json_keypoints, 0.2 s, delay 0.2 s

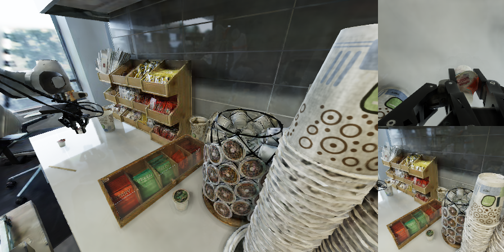R 421 371 54, 1 0 -100, -76 65 -1, 28. Camera 251 -486 414, 70 53 -47, 59 -81 -2
{"arm": {"points": [419.7, 371.9, 174.2, 438.7, 355.9, 54.4, 402.8, 387.0, 54.0]}}

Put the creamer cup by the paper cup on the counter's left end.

{"arm": {"points": [413.1, 450.5, 172.4, 421.3, 443.1, 52.5, 406.7, 456.8, 52.3]}}
